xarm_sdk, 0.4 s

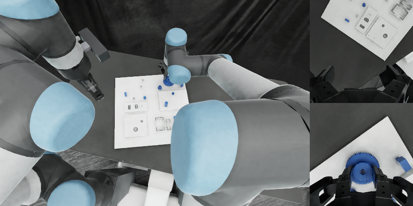R 579 27 42, 0 0 -100, -34 -94 0, 31. L 333 261 323, 0 2 -100, -64 -77 -2, 85. Camera 143 26 758, 37 7 -93, 18 -98 0
right.set_servo_cartesian([578.7, 26.6, 42.4, -180.0, 0.1, -19.8])
right.set_gripper_position(309)
left.set_servo_cartesian([332.7, 261.4, 322.9, -179.1, 0.5, -39.5])
left.set_gripper_position(850)

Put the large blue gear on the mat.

right.set_servo_cartesian([575.2, 13.7, 88.7, -179.9, -0.1, -19.8])
right.set_gripper_position(1)
left.set_servo_cartesian([332.6, 261.4, 322.8, -179.1, 0.5, -39.5])
